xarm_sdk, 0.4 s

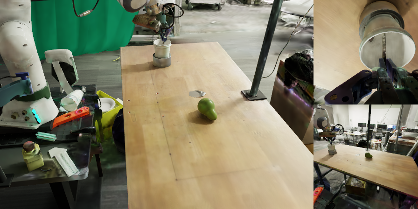R 549 328 136, 28 28 -92, -69 72 1, 5. Camera 403 -874 612, 7 81 -59, 100 -9 0
arm.set_servo_cartesian([548.5, 328.5, 135.8, 179.3, 23.1, -136.3])
arm.set_gripper_position(54)

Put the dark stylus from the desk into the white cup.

arm.set_servo_cartesian([548.1, 330.8, 111.9, 179.9, 23.9, -135.5])
arm.set_gripper_position(1)
